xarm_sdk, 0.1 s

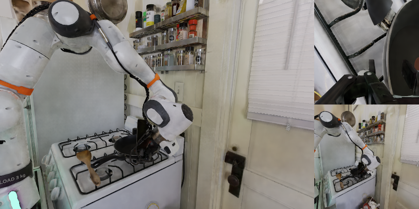R 452 -76 96, -14 67 -73, 48 69 54, 39. Camera 76 -645 464, 63 75 -17, 77 -64 3
arm.set_servo_cartesian([452.3, -76.4, 96.1, 143.3, -24.8, 162.6])
arm.set_gripper_position(385)

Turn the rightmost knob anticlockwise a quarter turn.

arm.set_servo_cartesian([451.8, -82.1, 107.6, 143.5, -24.8, 162.7])
arm.set_gripper_position(384)
